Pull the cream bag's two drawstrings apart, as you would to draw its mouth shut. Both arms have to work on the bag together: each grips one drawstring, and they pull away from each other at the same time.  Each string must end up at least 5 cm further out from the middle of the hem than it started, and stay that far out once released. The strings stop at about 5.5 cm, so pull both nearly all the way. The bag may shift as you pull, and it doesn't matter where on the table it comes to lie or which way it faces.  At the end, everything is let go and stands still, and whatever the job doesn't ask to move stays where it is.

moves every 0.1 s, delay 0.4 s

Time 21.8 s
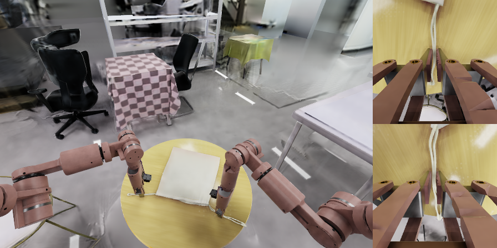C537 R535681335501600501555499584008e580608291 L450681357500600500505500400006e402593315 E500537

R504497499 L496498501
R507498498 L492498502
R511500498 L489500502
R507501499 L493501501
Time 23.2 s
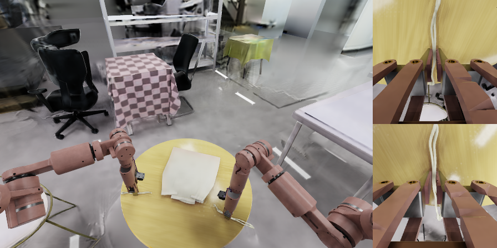C537 R542680332501600501555499584007e587611289 L443681359500600500506500400006e395593315 E500537

R504500499 L496500501
R504500499 L496500501
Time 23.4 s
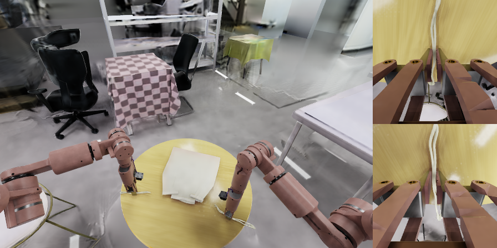C537 R543681332501600501555499584007e587612289 L442681359500600500506500400006e395593315 E500537

R504500500 L496500501
R502501500 L497500500
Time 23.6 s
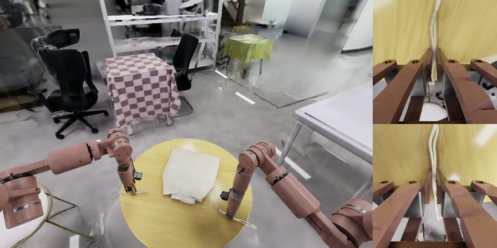C537 R544681332501600501555499584007e589612288 L440681359500600500506500400006e394593315 E500537

R502500500 L498500500
R503500499 L497500501
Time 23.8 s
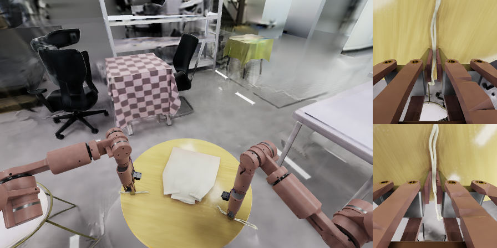C537 R545680332501600501555499584007e589612288 L440681359500600499506499400006e393593315 E500537

R503500499 L497500501
R503500499 L497500500
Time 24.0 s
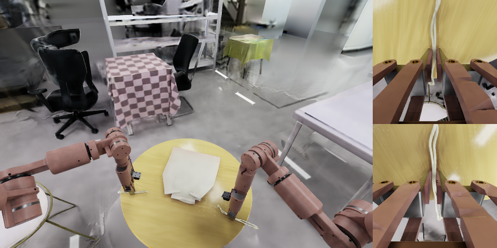C537 R546681332501600501555499584007e590613288 L439681360500600499506499400006e393593315 E500537

R503500500 L497500500
R503501500 L497500501
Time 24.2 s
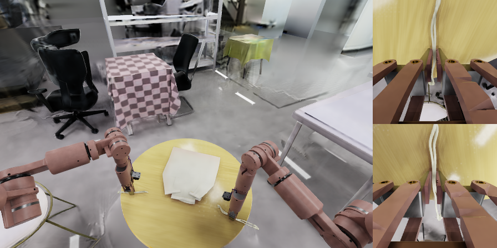C537 R546681331501600501555499584007e590613288 L438681360500600499506499400006e392594315 E500537

R503501499 L497500501
R503500499 L497501500
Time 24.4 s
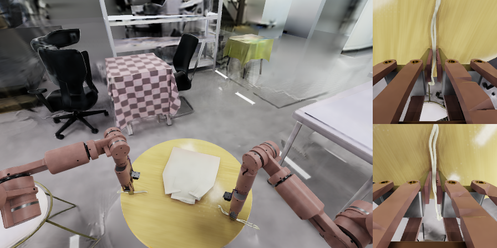C537 R546680331501600501555499584007e591613288 L438681360500600499506499400006e392593315 E500537

R503500500 L497500500
R503500500 L497500500
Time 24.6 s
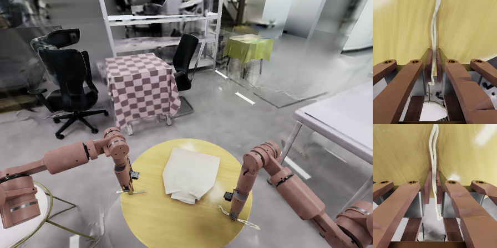C537 R547680331501600501555499584007e591613288 L437681360500600499506499400006e391594315 E500537

R503500499 L497500501
L498500501
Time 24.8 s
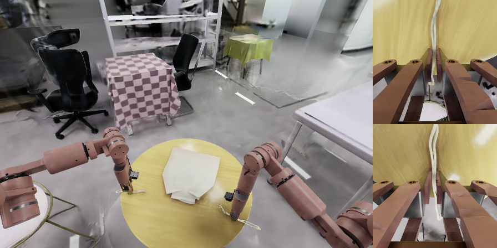C537 R548681331501600501555499584007e592613287 L437681360500600499506499400006e391593315 E500537

hold
hold
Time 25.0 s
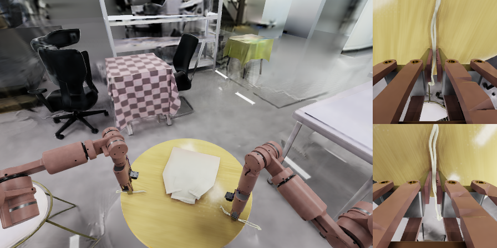C537 R548680331500600501555499584007e592613287 L437681360501600500506500400006e391594315 E500537

hold
R500500500500500500521 L499500500500501500523
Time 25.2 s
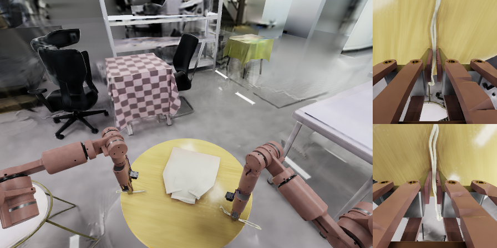C537 R548680331500600501555499584007e593614287 L437680360501600500506499400006e390594315 E500537

R500500500500500500522 L499500500500501500523
R501501500500500500517 L498500500500500501517
hold
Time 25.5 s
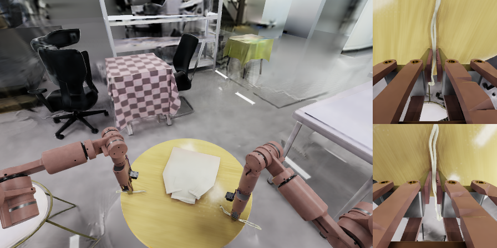C537 R548680331500600501555499584007e593614287 L437681360501600499506499400006e390594315 E500537

hold
hold
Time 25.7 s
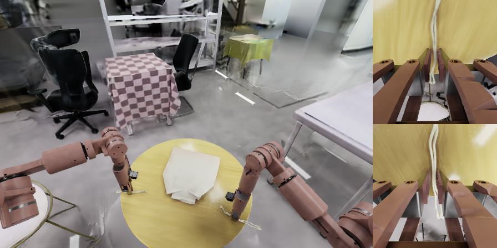C537 R548680331500600501555499584010e593614287 L436681360501600500505499400010e390594315 E500537

hold
R500492500500500500521 L500492500500500500521
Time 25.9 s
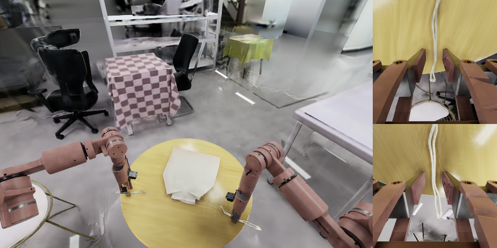C537 R549681331501600501555499584027e593614287 L435681360500600499505499400027e390593315 E500537

R500484500500500500521 L500484500500500500521
R500472501500500500533 L501472501500500500533
R500462501500500500522 L501462501500500500523
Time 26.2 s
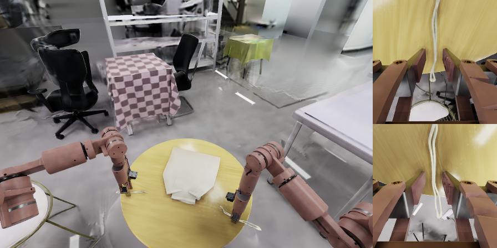C537 R549681331501600501555499584027e593614287 L435681360500600499505499400027e390593315 E500537

R499463502501500500525 L501463502501500499525
R499467502501500500514 L500467501501500499514
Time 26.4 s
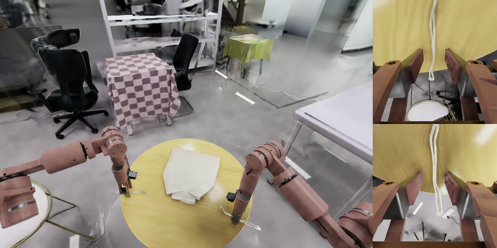C537 R549679330501600500555499584041e593613288 L435679360499600499505499400041e390593316 E500537

R499482501500500500508 L500482501500500500508
R499496501 L501496501
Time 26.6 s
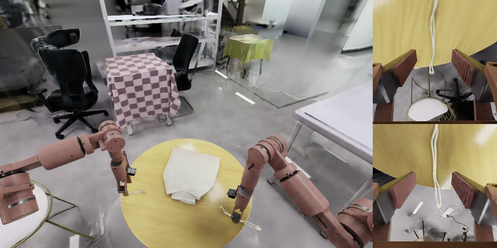C537 R549672330501600500554500584061e592612290 L435672360499600499505499400061e389591317 E500537

hold
hold
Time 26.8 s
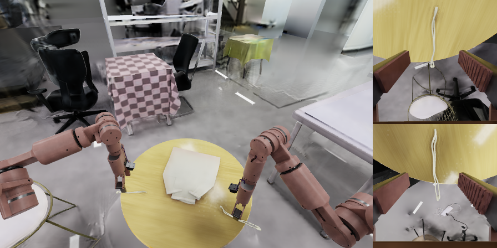C537 R549664330501600500554499584076e591610293 L435664360500600499505499400076e388589318 E500537

hold
hold
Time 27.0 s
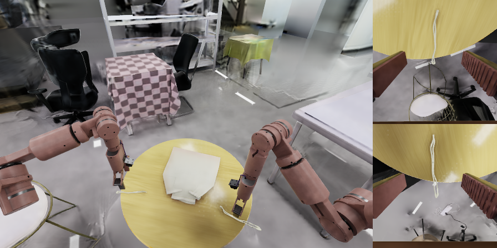C537 R549661331501600501554499584080e590608294 L435661360500600500505500400080e388587319 E500537

hold
hold
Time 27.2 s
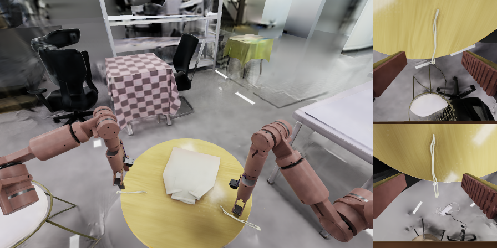C537 R549661331501600501554499584080e590608294 L435661360500600500505500400080e388587319 E500537

hold
hold
